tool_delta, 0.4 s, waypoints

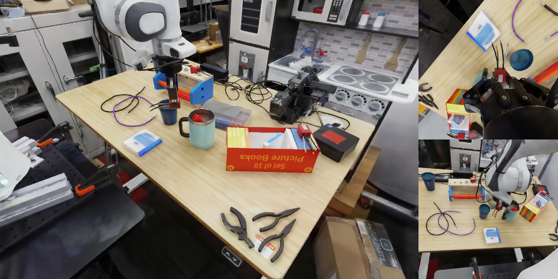R -123 399 704, 0 100 0, -12 0 99, 30. Camera 533, -1 63 78, 100 1 0

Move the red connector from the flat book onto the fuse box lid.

R376547505500501535470
